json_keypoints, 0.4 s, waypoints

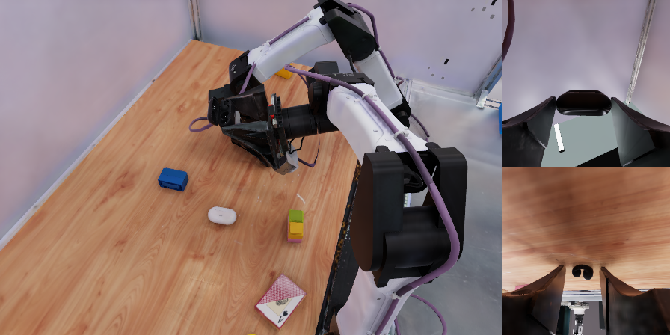R 287 -106 12, -24 7 -97, -27 -96 0, 46. L 316 61 292, 90 37 -24, -38 93 4, 68. Camera 128 441 700, 22 -57 -79, -93 -37 0
{"right": {"points": [316.0, -114.6, 128.0, 296.0, -74.1, 12.0, 278.0, -137.4, 11.7]}, "left": {"points": [208.8, 16.0, 321.5, 299.6, 101.9, 294.4, 332.8, 20.2, 290.6]}}

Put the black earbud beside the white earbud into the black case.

{"right": {"points": [316.1, -114.7, 128.0, 294.2, -80.7, 12.0, 279.9, -130.9, 11.7]}, "left": {"points": [208.9, 16.0, 321.2, 302.5, 94.9, 293.9, 330.0, 27.0, 290.6]}}
